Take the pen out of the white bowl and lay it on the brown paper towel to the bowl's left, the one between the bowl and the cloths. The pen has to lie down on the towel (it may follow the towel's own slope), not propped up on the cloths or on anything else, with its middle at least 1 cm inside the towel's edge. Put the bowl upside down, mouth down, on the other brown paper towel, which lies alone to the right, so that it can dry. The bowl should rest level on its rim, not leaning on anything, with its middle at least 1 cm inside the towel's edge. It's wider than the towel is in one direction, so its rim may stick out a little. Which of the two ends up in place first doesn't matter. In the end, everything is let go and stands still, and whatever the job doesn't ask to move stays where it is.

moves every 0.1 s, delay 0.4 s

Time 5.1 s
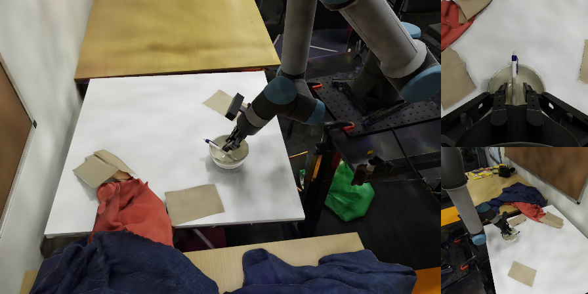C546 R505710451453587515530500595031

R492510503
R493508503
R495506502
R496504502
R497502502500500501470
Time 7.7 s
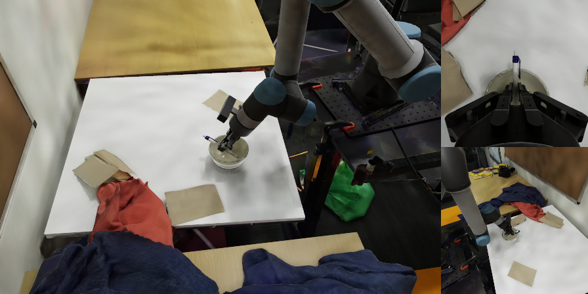C546 R501713452458590513530500595010

R498475495491500474490
R499476495492500475490
R499480496494500481490
R499485497496500488490
R498490499498500493490
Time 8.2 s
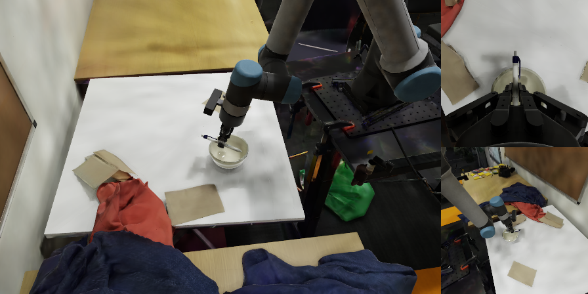C546 R501708450481598506530500595010

R498493500499500497490
R497495500
R497496500
R497496500
R498497500
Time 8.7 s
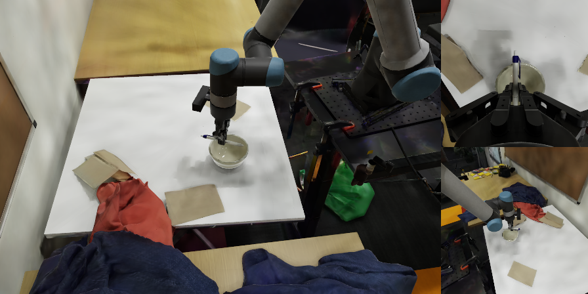C546 R501703449500600501530499595010

R499498500
hold
hold
hold
hold
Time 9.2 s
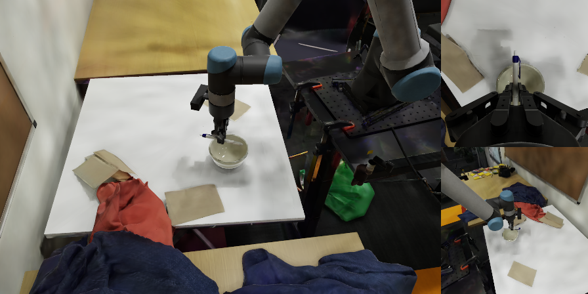C546 R500702449501600500530500595010

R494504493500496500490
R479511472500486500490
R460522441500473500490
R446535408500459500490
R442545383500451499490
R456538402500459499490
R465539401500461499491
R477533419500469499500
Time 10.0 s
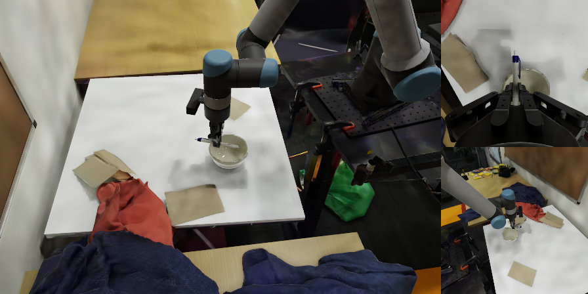C546 R494704441499600500516500599010

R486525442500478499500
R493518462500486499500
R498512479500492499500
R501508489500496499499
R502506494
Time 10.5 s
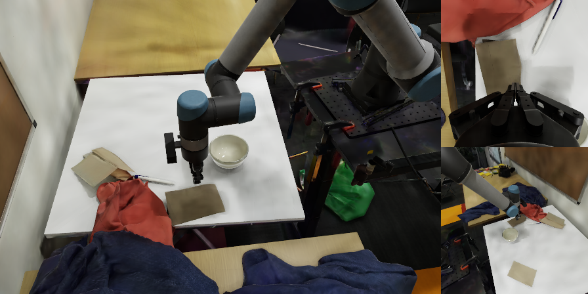C546 R481715413499600500476500597002

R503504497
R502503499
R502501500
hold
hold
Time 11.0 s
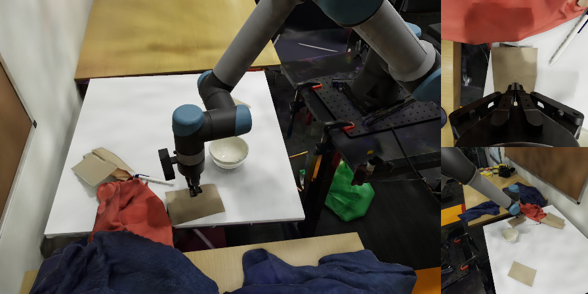C546 R480717407500600500469500595002

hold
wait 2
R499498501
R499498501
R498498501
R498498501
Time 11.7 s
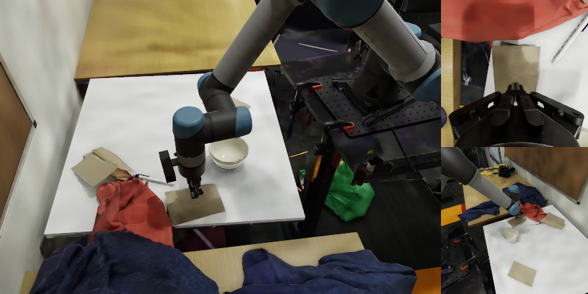C546 R481718407501600500469500595002

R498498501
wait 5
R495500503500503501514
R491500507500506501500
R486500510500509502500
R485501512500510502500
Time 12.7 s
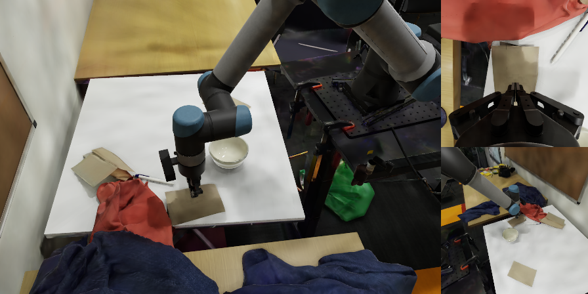C546 R480717407500600500469500595002

R483502513500511502496
R483503514500512502495
R482503515500512502495
R482503516500512501495
R482504516500512501500
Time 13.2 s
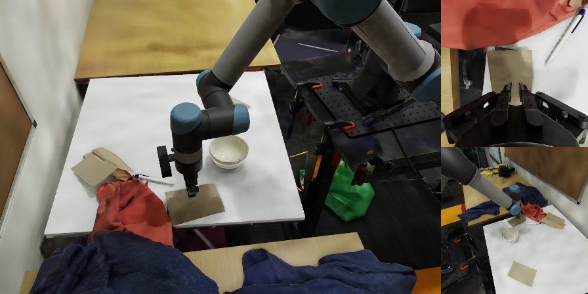C546 R477717410498600500476500597015

R482504516500512501506
R482504516501513501506
R482504516501513501506
R482504516501513502506
R483505515500512502500
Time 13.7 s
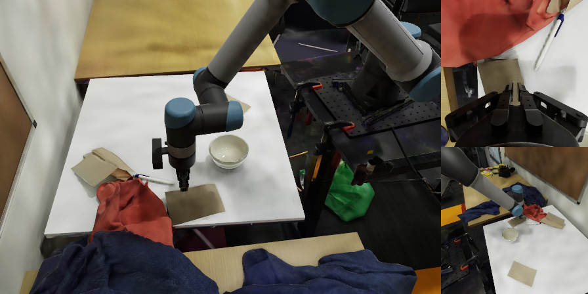C546 R471716414496600500488500599010

R483505515500512502506
R484505514500511501506
R485505513500511501506
R487504512500510501506
R488505511500509501500
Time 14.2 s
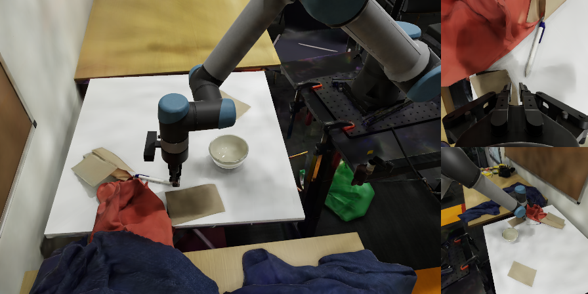C546 R466716418494600501500499600016

R490505510500508500500
R491505509500507500500
R492505509500506500500
R494505507500505500500
R495505506500505500500
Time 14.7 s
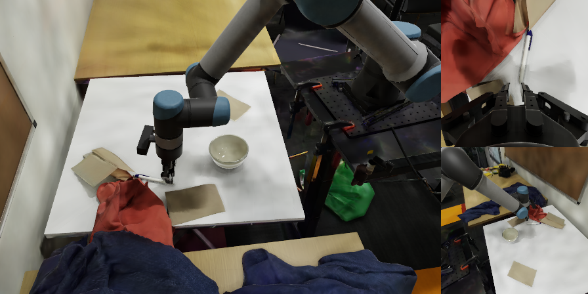C546 R460716422492600501511500599022

R496505505500504500500
R496505505500504500500
R496505505501504500500
R496505505501504500500
R496505504501504500500
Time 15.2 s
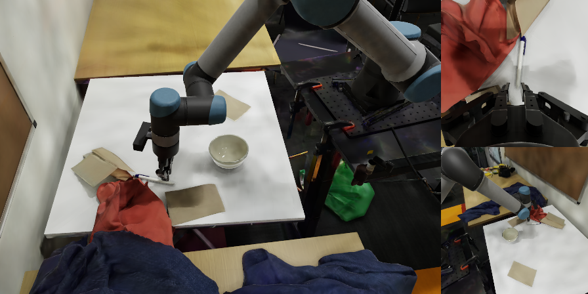C546 R458716424491600501517500599022

R497505504500503500500
R497505504
R498505504500503499500
R498505503
R498505503
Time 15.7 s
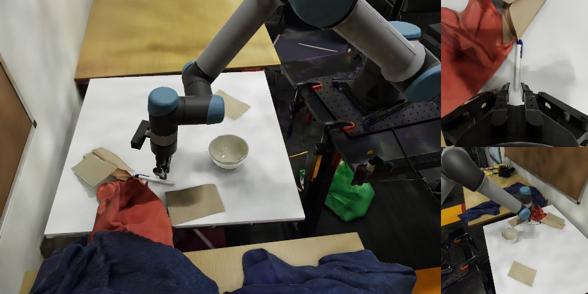C546 R456716426490599502520500598022

R499505503500503499500
R499505503
R499505503
R499505503500502500500
R499505503
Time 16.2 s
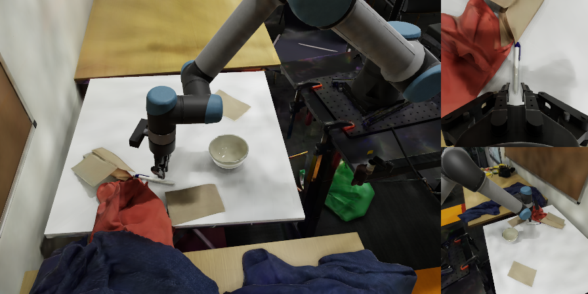C546 R455716427490599502523500597022

R499506503500503500500
R499506503
R500506502
R500505501
R501505501
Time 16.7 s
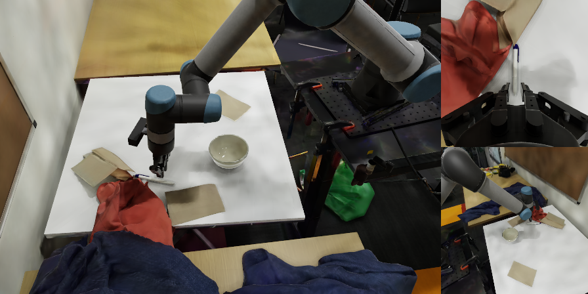C546 R454716427490599502525500597022

R501505500
R501505500
R501504500
R501502500
hold
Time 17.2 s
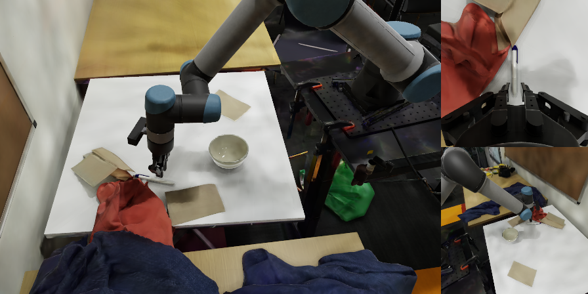C546 R454716428490599502526500596022

hold
hold
hold
R499505500
R499511499
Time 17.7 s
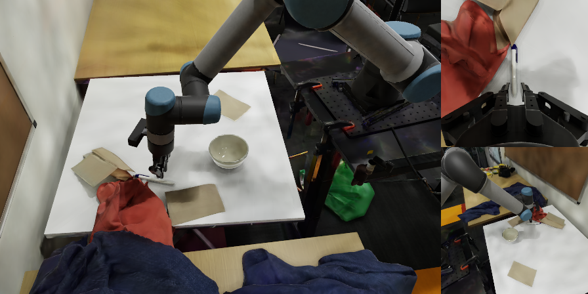C546 R454717428490599503527500596022

R498515499500499500500
R497519499
R497521498
R497517498
R497516499
R497515499
R498512499
R498510499
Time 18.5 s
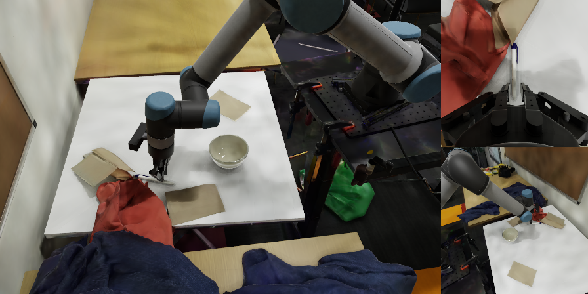C546 R453722428490600503526500596022

R498507499
R499505499
R499503499500499500478
R499502499500499500478
R499501499500499500478
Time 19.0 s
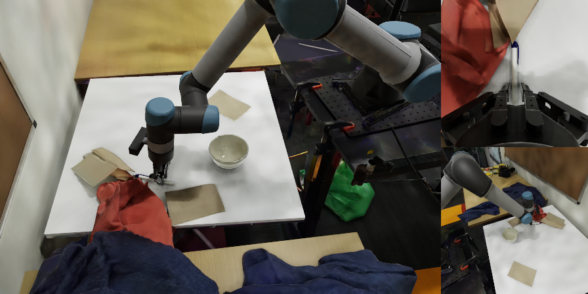C546 R453726428490600503526500597022

hold
R500500499500499500491
R500500499500500500490
R500500500500500500490
hold
